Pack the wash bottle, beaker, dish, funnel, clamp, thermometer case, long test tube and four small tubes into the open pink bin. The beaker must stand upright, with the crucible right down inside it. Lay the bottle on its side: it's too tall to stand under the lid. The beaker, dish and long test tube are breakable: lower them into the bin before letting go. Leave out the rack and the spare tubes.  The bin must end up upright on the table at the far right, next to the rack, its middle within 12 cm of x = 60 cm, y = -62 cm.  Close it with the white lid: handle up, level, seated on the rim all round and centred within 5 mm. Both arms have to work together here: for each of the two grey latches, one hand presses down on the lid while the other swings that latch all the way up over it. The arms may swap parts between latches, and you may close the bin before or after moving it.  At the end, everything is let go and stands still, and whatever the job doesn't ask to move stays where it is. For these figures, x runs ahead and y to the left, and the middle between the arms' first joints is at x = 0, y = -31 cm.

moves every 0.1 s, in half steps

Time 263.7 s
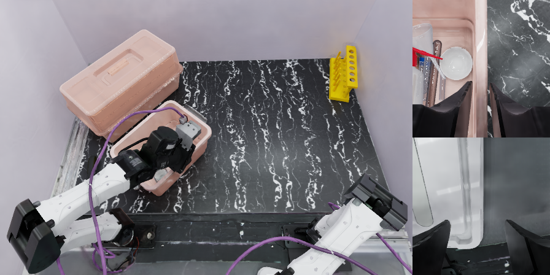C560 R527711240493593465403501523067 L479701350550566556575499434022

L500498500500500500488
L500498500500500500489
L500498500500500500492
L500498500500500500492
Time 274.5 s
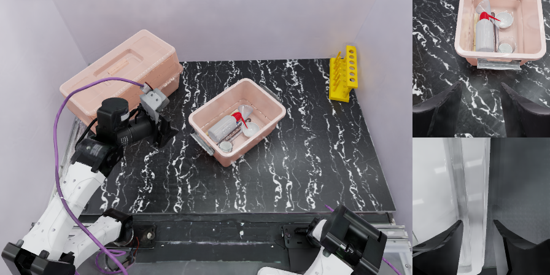C560 R526730233498598482402502521036 L471667360568539562568498426048

R495516495
R495516495
R495514495
R500500500500500500500
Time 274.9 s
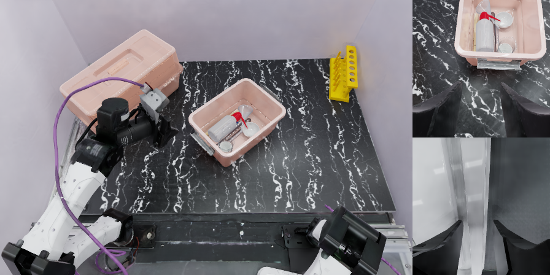C560 R526731233498598482402502521036 L471667360568539562568498426048

hold
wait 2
R502506499500500500487
R504510499500500500487
R502510499500500500490
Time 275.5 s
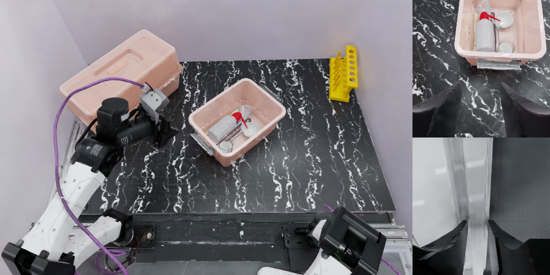C560 R527731233499598482402503522025 L471667360568539562568498426048

R500510500
R500510500499500502475
R500510500499500502475
R502506501500498500483
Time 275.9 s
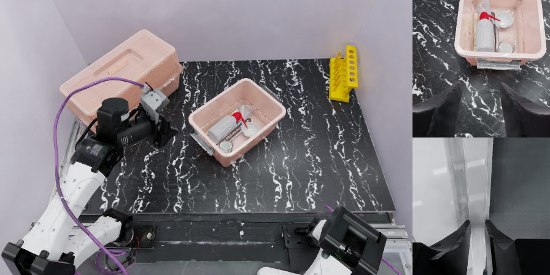C560 R526731233498598482403502522018 L471667360568539562568498426048

R502506501500498500483
R502506501500498500483
R502482501
R502458501
R499432502
R496406499
R488384497497510503490
R484372498495522505490
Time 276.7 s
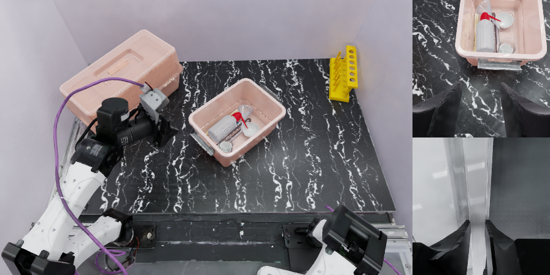C560 R525723233498599484403502523018 L470667360568538562568499427049

R482372503495532503490
R483378508498540501490
R490408514498534499490
R498436516498524499490
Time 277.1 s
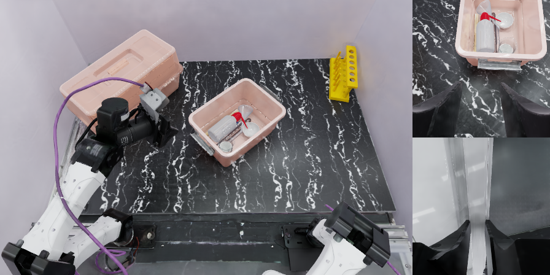C560 R522710232494598484407500536018 L470667360568538562568499427049

R506462516499514498490
R505468512498508499490
R501466504496506501490
R497466503495504503490
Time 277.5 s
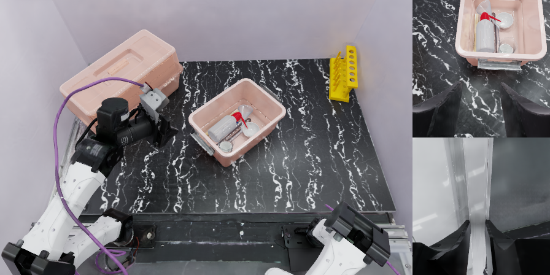C560 R523709233496599486408502539018 L470667360568538562568498427049

R496468501493504504490
R497472497493502504490
R499482496495500503490
R499494496
